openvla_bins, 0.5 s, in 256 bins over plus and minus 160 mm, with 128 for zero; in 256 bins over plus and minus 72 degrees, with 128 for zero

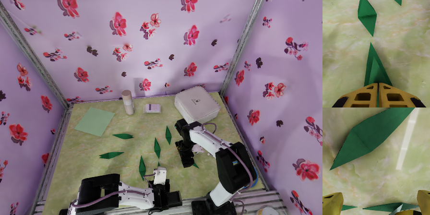R 112 268 862, -12 71 69, 25 69 -68, 76. L -7 354 846, 3 -30 95, 100 5 -2, 0. Camera 902, 0 -64 -77

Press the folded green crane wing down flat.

142 132 136 133 142 137 211 128 128 128 128 128 128 0
